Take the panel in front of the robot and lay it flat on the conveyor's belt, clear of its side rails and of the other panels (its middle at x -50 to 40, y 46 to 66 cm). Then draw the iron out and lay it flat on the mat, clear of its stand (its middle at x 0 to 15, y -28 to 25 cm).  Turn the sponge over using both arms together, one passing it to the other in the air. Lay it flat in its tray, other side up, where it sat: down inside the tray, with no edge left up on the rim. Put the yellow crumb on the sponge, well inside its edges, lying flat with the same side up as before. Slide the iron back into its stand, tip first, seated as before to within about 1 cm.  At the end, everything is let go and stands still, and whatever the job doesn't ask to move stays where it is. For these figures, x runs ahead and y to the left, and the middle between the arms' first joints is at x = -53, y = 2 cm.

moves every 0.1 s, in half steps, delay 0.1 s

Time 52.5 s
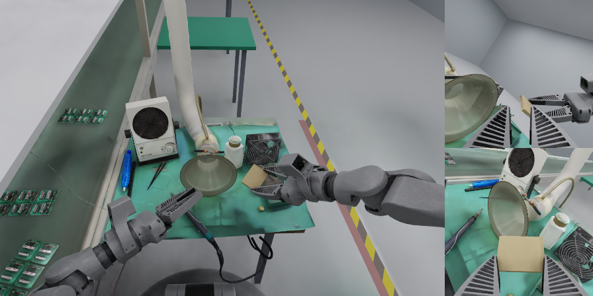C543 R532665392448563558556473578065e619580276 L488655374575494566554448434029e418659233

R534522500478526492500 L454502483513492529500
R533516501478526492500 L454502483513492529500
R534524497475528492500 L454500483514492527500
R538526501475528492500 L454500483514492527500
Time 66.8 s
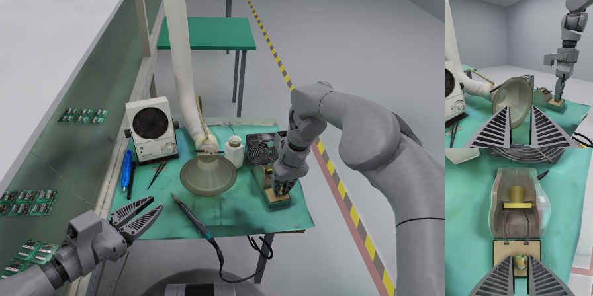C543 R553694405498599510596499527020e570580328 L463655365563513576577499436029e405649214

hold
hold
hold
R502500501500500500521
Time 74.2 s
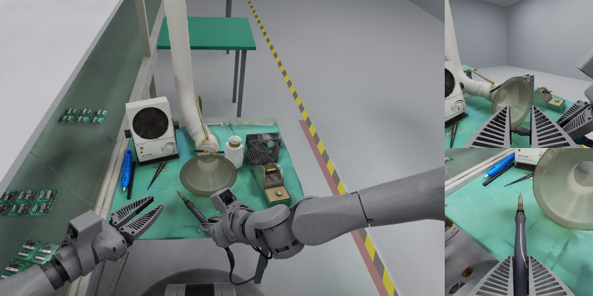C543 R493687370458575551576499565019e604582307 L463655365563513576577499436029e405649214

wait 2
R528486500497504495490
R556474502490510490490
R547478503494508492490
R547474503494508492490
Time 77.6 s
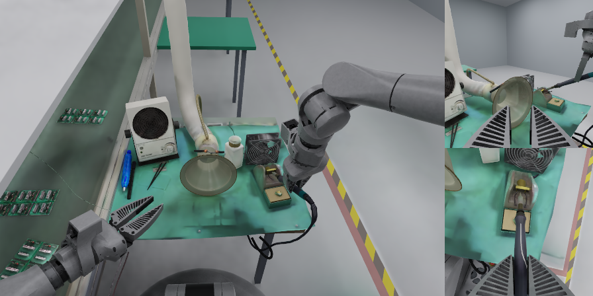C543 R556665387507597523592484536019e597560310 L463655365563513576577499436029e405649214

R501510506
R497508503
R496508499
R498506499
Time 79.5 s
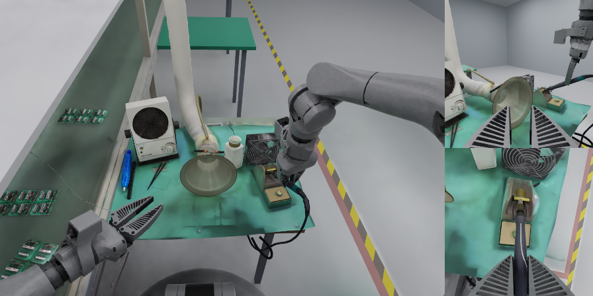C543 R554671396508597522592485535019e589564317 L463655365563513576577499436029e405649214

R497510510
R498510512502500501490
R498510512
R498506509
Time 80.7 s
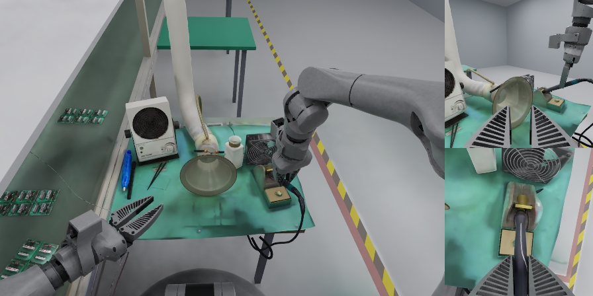C543 R553675400507597522592485535019e585566320 L463655365563513576577499436029e405649214

hold
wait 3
R499504502
R499508504498500499490
R499510504
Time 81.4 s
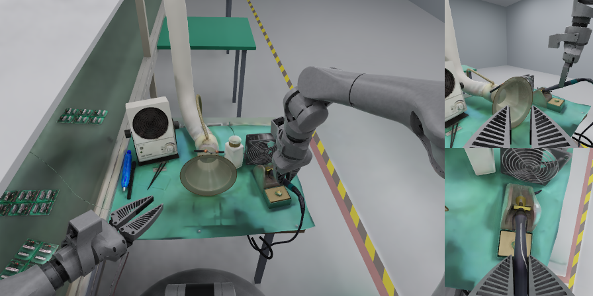C543 R553675401507597522592485535019e585566321 L463655365563513576577499436029e405649214

R500510503
R500510503
R500508503
R499508504
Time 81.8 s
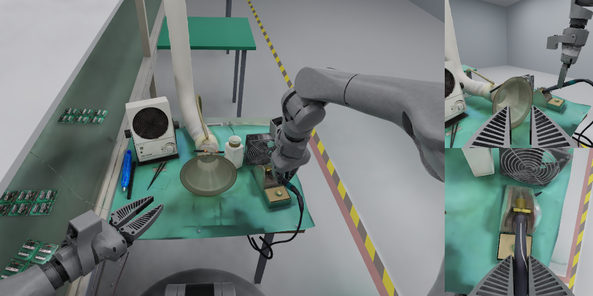C543 R552676402508597522592485535019e583567322 L463655365563513576577499436029e405649214

R500500500
R500500500
hold
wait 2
R500496497496502499490
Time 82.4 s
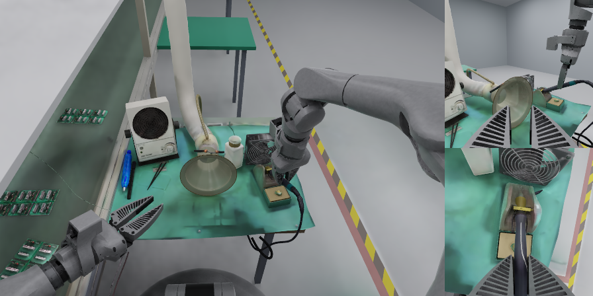C543 R553676403508597522592485535019e582568322 L463655365563513576577499436029e405649214

R499496492493502496490
R492498491
R492502494
R497502495
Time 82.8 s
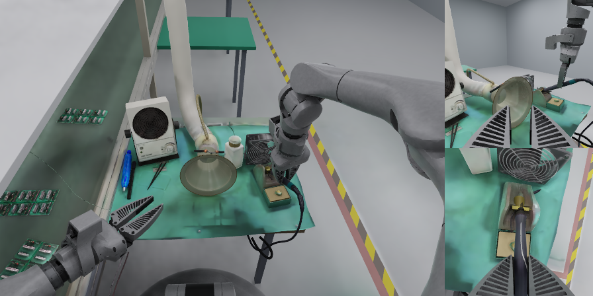C543 R553675403510598519592484535019e579568323 L463655365563513576577499436029e405649214

R495502493
R495502493
R497502495
R498502496
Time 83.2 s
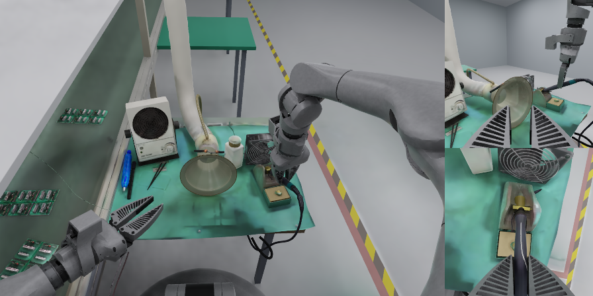C543 R553675402510598519592484535019e579568324 L463655365563513576577499436029e405649214

R498502496
hold
hold
hold
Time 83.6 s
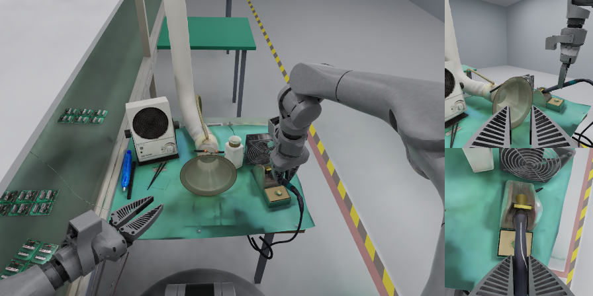C543 R552676402510598519592484535019e579568324 L463655365563513576577499436029e405649214

hold
R499502504
R498504506502502501490
R498504509
R498504509
R498504512
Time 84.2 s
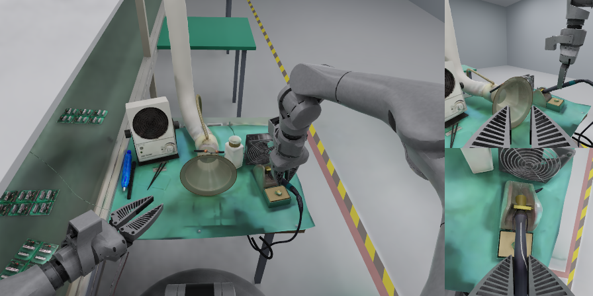C543 R552676402509598519593485534019e579568324 L463655365563513576577499436029e405649214

R497506513
R499504507e486494504
R503502503e492490501
R499496504
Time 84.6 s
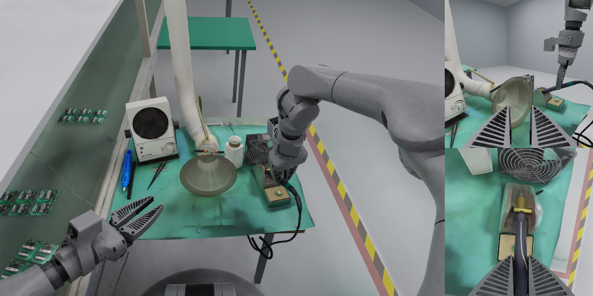C543 R552677404509598519593485534019e577569325 L463655365563513576577499436029e405649214

R499496504
hold
hold
hold
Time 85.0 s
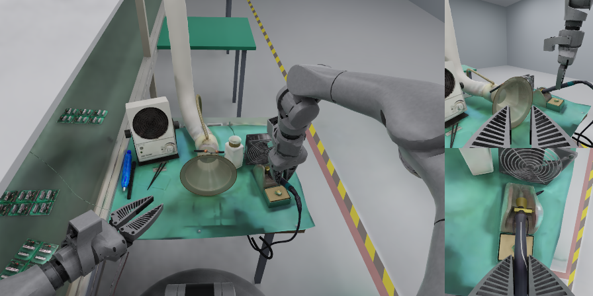C543 R552677404509598519593485534019e577568325 L463655365563513576577499436029e405649214

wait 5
R499502504
R499502507498502499490
R500506510
R501510506
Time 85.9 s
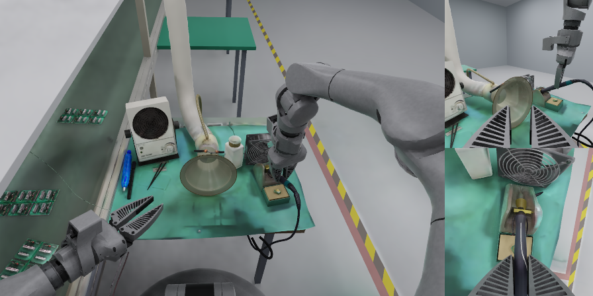C543 R551677406509598519593485533019e575569325 L463655365563513576577499436029e405649214

R499510504
R500508500
R498506496e498492499
R499504494e501490498
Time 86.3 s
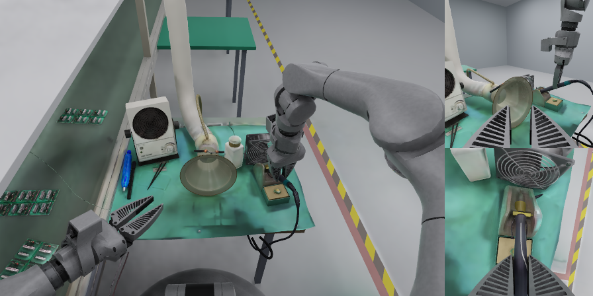C543 R551678407510598519593484533019e573570326 L463655365563513576577499436029e405649214

hold
hold
R500502497
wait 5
R501500498500500500532
R501500498500500500532
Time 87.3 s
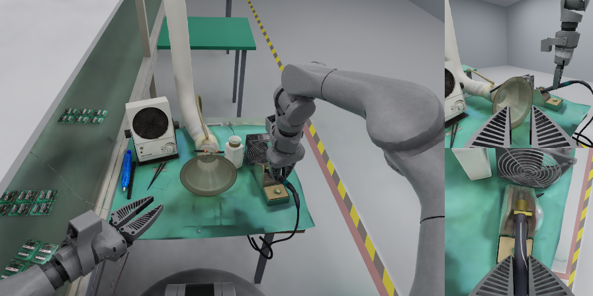C543 R551678407510598518593484533021e573569326 L463655365563513576577499436029e405649214

R501498498500500500527
R501494498502500501505
R498464493
R494434492
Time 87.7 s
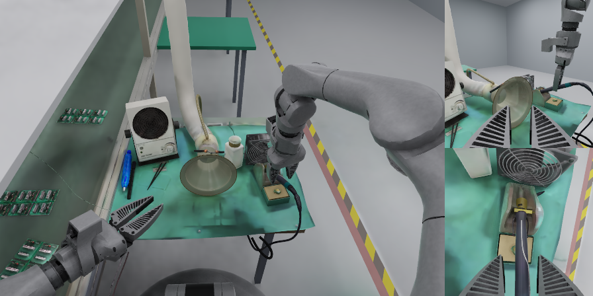C543 R551677406510598518593485533049e573568326 L463655365563513576577499436029e405649214

R493414489
R490408487
R494442492e495458491
R498476499e494478495
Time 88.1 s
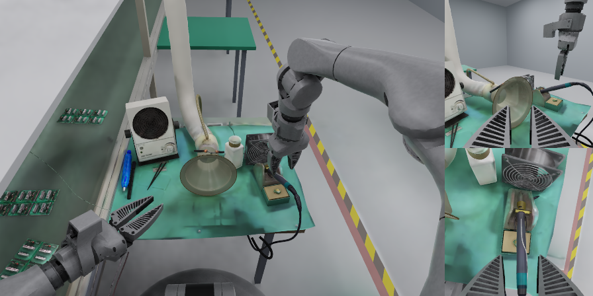C543 R550663403509598518593485533049e575560324 L463655365563513576577499436029e405649214

R496494502
R492496504
R493498502
R495498503
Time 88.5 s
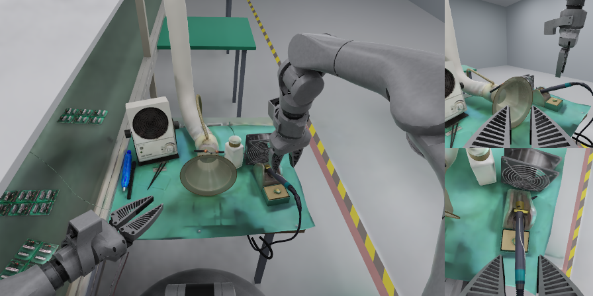C543 R550661403510598519593484533049e574558323 L463655365563513576577499436029e405649214

hold
hold
hold
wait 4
R503520503496504505523
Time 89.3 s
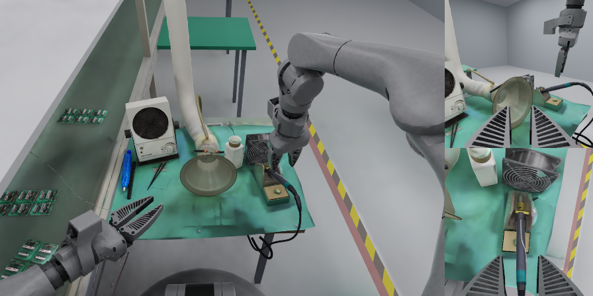C543 R550661403509598519593485533049e574558323 L463655365563513576577499436029e405649214

R508538506494510511523
R512558502491512514536
R512566502490512515526
R510576500491508511521
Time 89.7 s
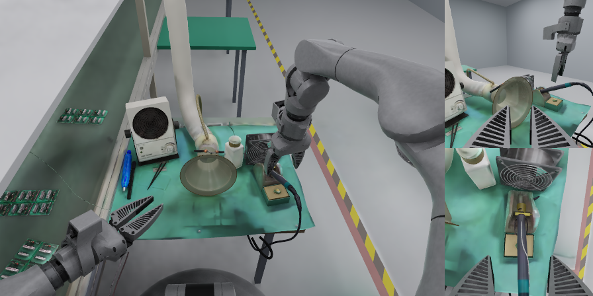C543 R550667406502599516596494527088e574564325 L463655365563513576577499436029e405649214

R506582499494504508511
R500562497496502505505
R502558501
R498560506e484532507
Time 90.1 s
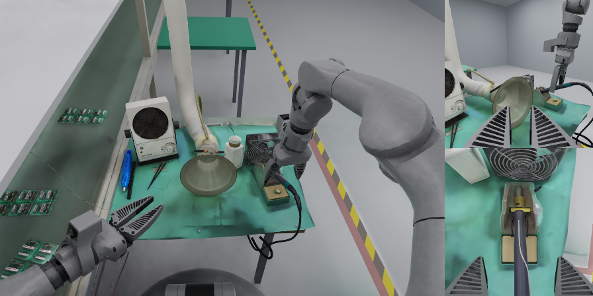C543 R552680406497599512597500524103e572574327 L463655365563513576577499436029e405649214

R499554502e482528506
R494544501
R496540499
R501538498
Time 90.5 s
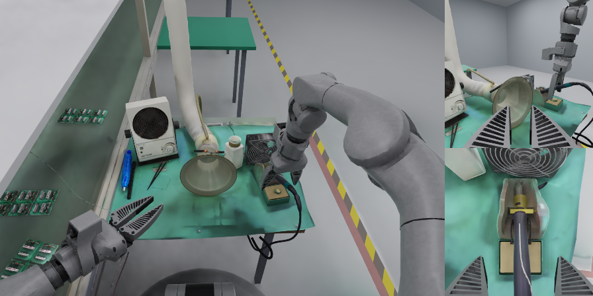C543 R551689408497599513597500524103e570579328 L463655365563513576577499436029e405649214

R506532499
R506526499
R505518497
R505516497
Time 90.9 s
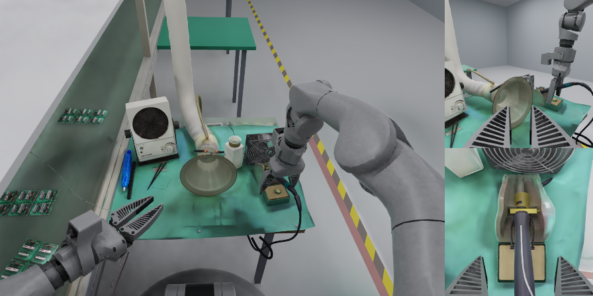C543 R550694408497599512597500524103e568583328 L463655365563513576577499436029e405649214

R505516497
R507518498
R507518498
R505518497
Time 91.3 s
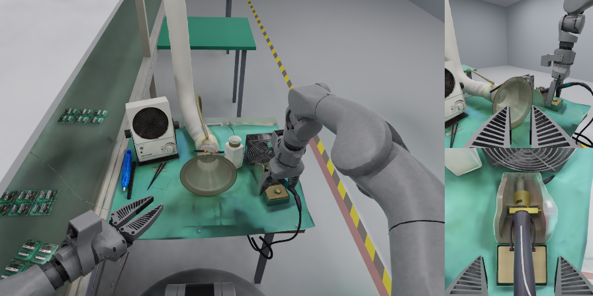C543 R550696408497599512597500524103e568585329 L463655365563513576577499436029e405649214

R505514497
R507510498500500497472
R507506498500500497472
R503506497498500499489
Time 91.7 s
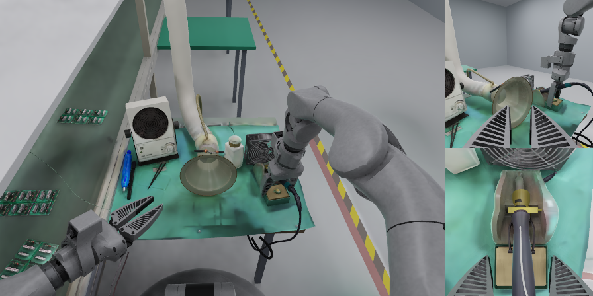C543 R551698409497599513597500524082e567586329 L463655365563513576577499436029e405649214

R502504494
R504504493e496496502
R504504493
R504504493
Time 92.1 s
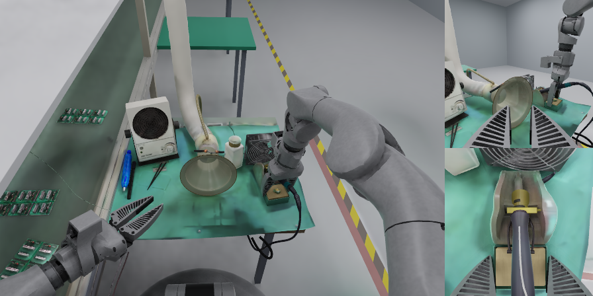C543 R550698409497599513597500524078e567586329 L463655365563513576577499436029e405649214

R504504493
R504504493
R502504494
R502504494
R504504493
R502504494
R502504494
R505502491
R506502487498498499500
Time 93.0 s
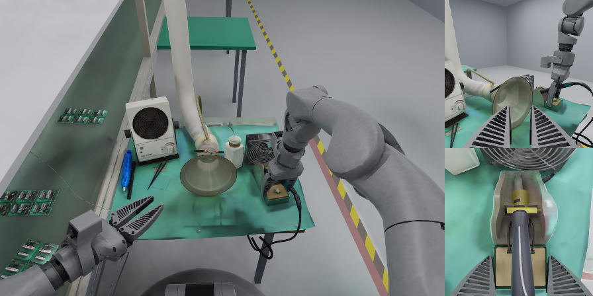C543 R550698409497599513597499524078e567586329 L463655365563513576577499436029e405649214

R506502484
R500500500
R500500500
R497504510
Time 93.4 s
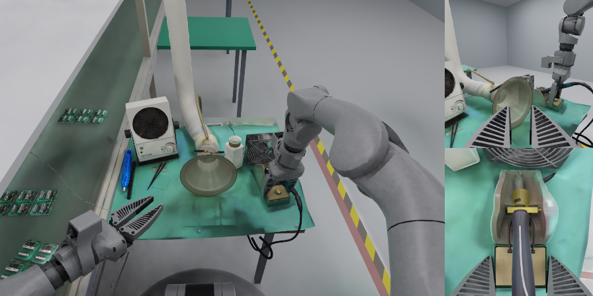C543 R551697408498599512597499525078e567585329 L463655365563513576577499436029e405649214

R497500510
R496498507
R497498503
R497496503
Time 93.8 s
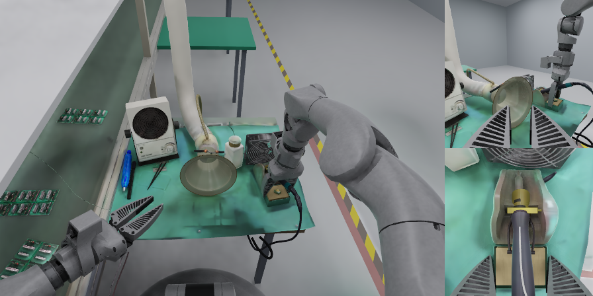C543 R551698408498599511597499525078e565587329 L463655365563513576577499436029e405649214

R499494504
R499494504
R497494503
R497492503e510488498
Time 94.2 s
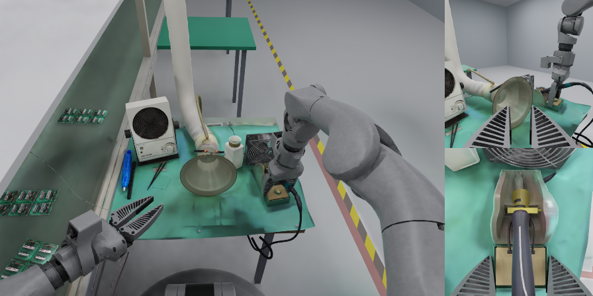C543 R551698408498599511597499525078e566586329 L463655365563513576577499436029e405649214

R498490506
R498490506
R496490505e515482497
R499492502
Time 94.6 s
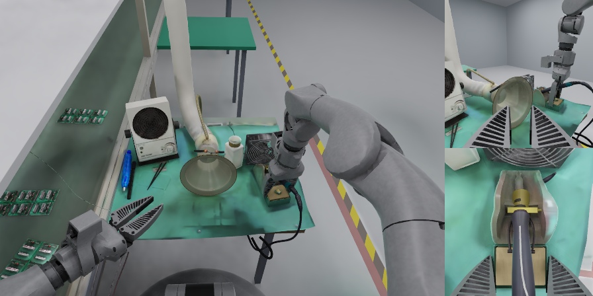C543 R551697407498599511597499525078e566585329 L463655365563513576577499436029e405649214

R501492498
R502494501e521484494
R500494503504498501500
R499496502
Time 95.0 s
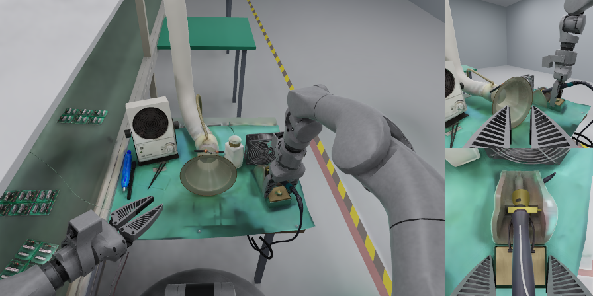C543 R552697406499599511597499525078e569582328 L463655365563513576577499436029e405649214

R496494502
R496496505
R495496506
R494498508
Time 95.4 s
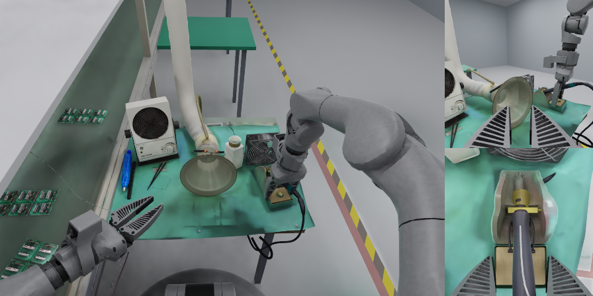C543 R552697405499599512596498526077e571579328 L463655365563513576577499436029e405649214

R494496508
R494496508
R494496508
R494496508
R494496508
R495498506
R497498503
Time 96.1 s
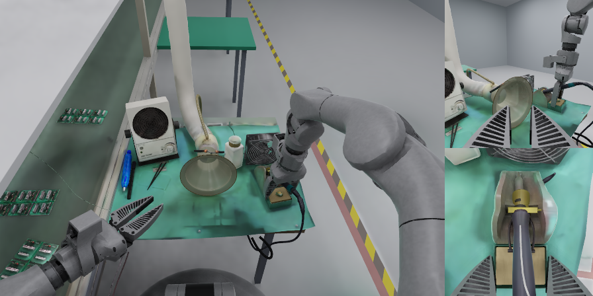C543 R552697406498599513597499526077e571579328 L463655365563513576577499436029e405649214

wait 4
R498502499
hold
R500502500499500502505
R500502500499500502505
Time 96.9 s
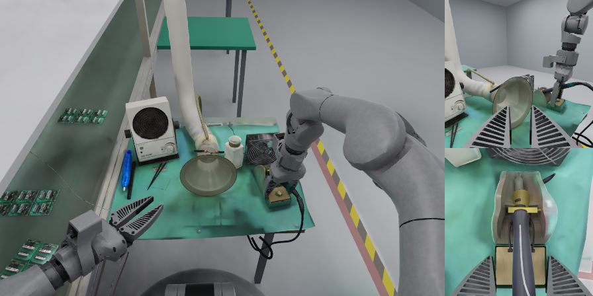C543 R551697406497599513597499526078e571579328 L463655365563513576577499436029e405649214

R504506495
R505506494
R504504495
R503502497
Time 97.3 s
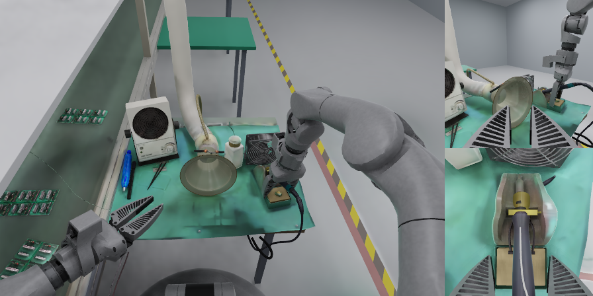C543 R551697406497599513597500526081e571580328 L463655365563513576577499436029e405649214

R501500498498500499521
R502500501500500500521
R502500501500500500511
hold
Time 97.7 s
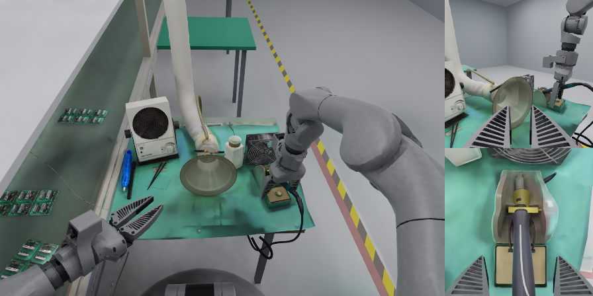C543 R551697406497599512597499526100e571580328 L463655365563513576577499436029e405649214

hold
hold
hold
R501472496
R502442491
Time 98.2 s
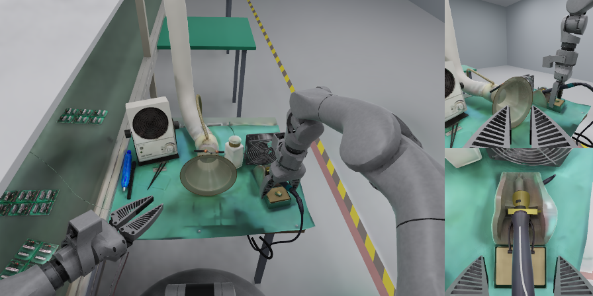C543 R551696406498599512597499526101e571579328 L463655365563513576577499436029e405649214

R502408491
R500392490
R499384492
R499384492
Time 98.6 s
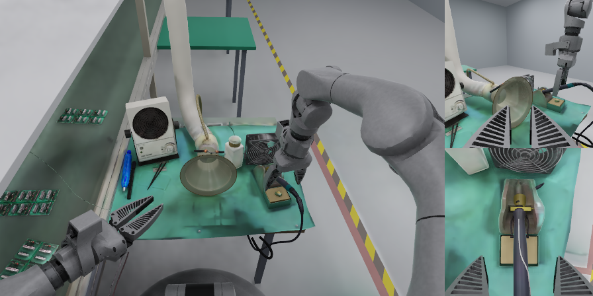C543 R552680403498599512596499526101e574568326 L463655365563513576577499436029e405649214

R499394492
R496404492
R494442495
R492476501
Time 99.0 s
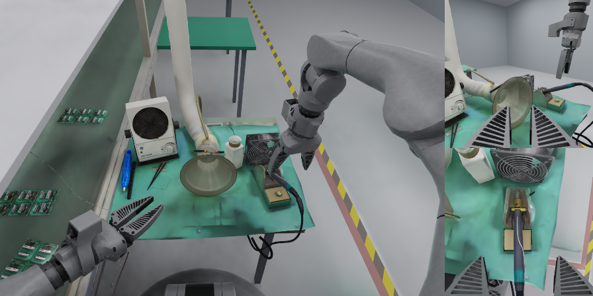C543 R554662401499599512597498526101e575559323 L463655365563513576577499436029e405649214

R492492501
R493494499
R493496499
R493496499
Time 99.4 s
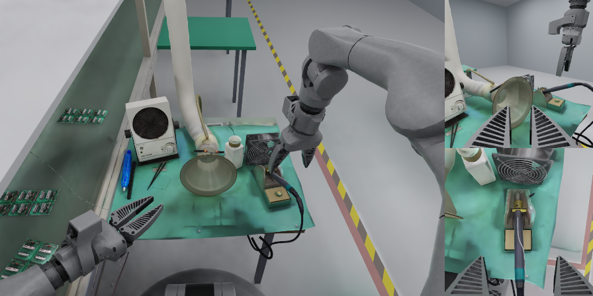C543 R553660401498599512597499526101e575557323 L463655365563513576577499436029e405649214

R494496501
R497498500
hold
hold
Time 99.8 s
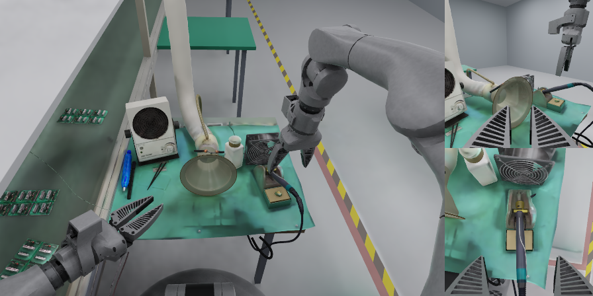C543 R552660401498599512597499526101e575557323 L463655365563513576577499436029e405649214

hold
hold
hold
hold
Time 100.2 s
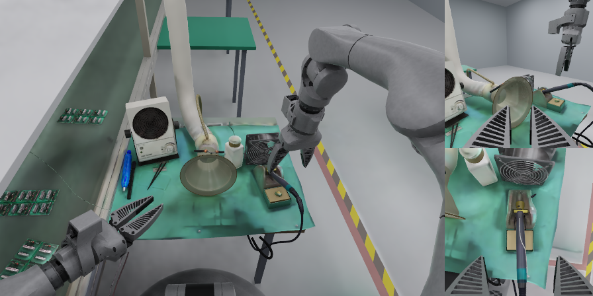C543 R552660401498599512597499526101e575557323 L463655365563513576577499436029e405649214

hold
hold
hold
hold
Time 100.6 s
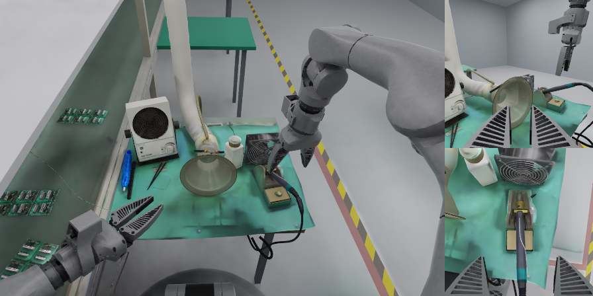C543 R552660401498599512597499526101e575557323 L463655365563513576577499436029e405649214

hold
hold
hold
hold
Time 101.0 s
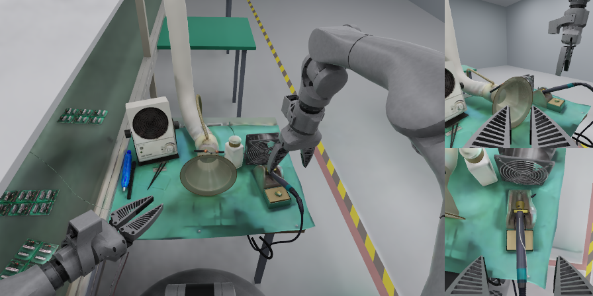C543 R552660401498599512597499526101e575557323 L463655365563513576577499436029e405649214

done
